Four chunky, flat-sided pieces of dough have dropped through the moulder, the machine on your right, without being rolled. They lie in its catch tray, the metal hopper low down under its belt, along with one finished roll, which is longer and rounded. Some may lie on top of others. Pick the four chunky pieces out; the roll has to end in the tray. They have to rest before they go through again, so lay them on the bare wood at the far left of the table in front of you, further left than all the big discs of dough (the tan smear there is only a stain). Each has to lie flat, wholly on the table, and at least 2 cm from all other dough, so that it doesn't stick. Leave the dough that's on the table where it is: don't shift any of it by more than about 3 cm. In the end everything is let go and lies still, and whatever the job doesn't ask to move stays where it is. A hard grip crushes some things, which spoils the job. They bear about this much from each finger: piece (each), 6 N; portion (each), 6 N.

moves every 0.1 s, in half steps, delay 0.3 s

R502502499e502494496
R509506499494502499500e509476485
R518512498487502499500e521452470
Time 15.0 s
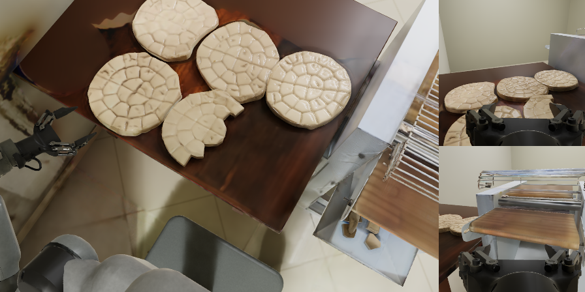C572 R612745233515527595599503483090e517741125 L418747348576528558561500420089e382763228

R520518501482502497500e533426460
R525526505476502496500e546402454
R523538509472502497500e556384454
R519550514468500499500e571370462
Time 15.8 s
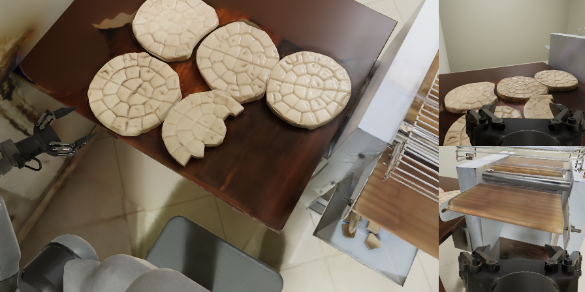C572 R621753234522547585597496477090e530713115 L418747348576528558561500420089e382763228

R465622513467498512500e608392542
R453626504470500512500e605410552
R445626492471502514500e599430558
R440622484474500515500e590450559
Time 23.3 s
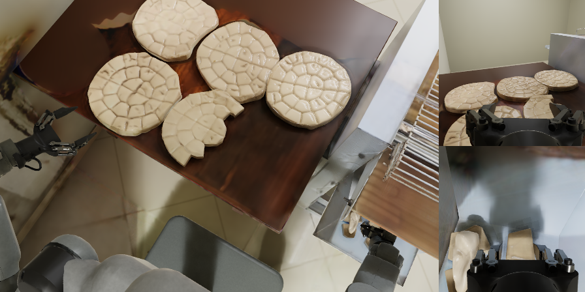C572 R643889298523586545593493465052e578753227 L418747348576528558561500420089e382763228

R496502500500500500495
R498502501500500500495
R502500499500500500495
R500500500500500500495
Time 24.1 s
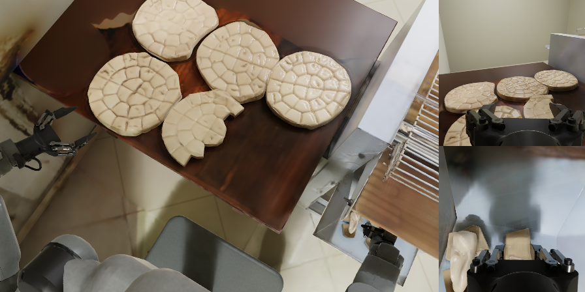C572 R644889298524586545593493464039e578753227 L418747348576528558561500420089e382763228

hold
hold
hold
hold
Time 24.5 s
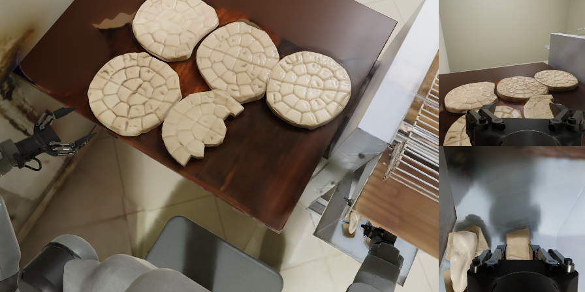C572 R644889298524586545593493464035e579753227 L418747348576528558561500420089e382763228

R500486500
R499470498
R501456494
R509450487
R501448480
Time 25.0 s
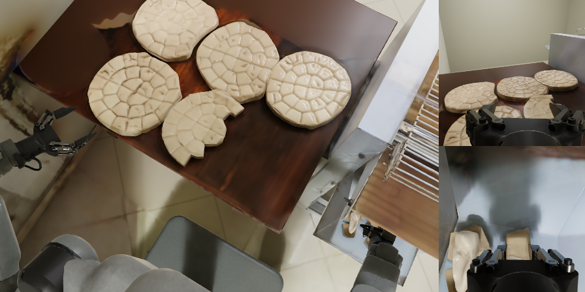C572 R642888299524586545593493464034e582751225 L418747348576528558561500420089e382763228

R497446476
R501464483
R506484491
R502496496
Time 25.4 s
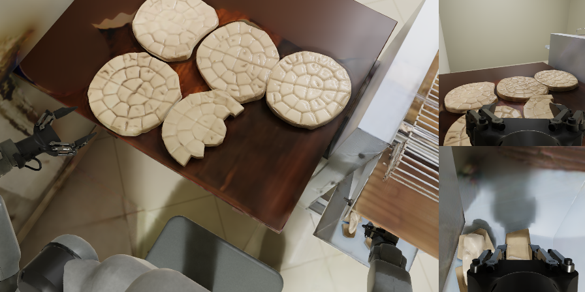C572 R641880297524586545593493465034e592741217 L418747348576528558561500420089e382763228

hold
R503498498
R503500498
R502500499
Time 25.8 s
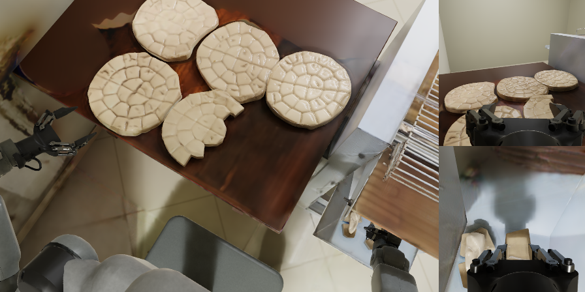C572 R641877295523586545593493465034e596736213 L418747348576528558561500420089e382763228

hold
R490474485
R482448471
R457430456499500503500
R442424450500500504500
R422428448500498507500
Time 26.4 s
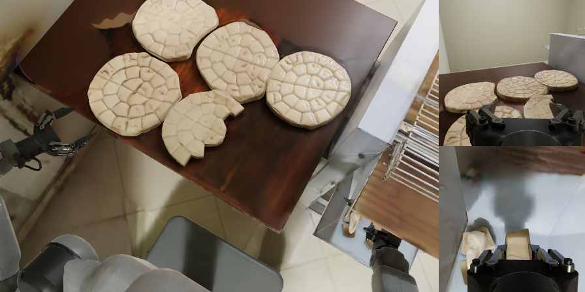C572 R640874293524586545593493465034e598733210 L418747348576528558561500420089e382763228

R419434448500498507500
R414436451499498506500
R411436450499498506500
R412430459500498507500
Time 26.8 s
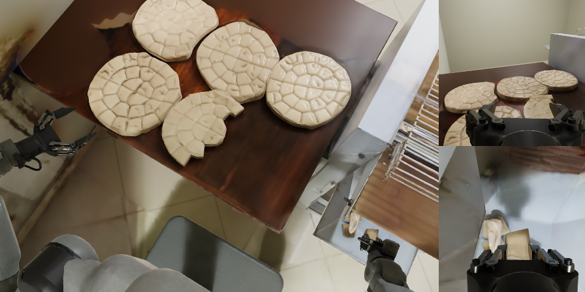C572 R630862285522587544594494465034e604722197 L418747348576528558561500420089e382763228

R414428462498500508500
R417420475499504506500
R416416485499510506500
R418410498499516506500
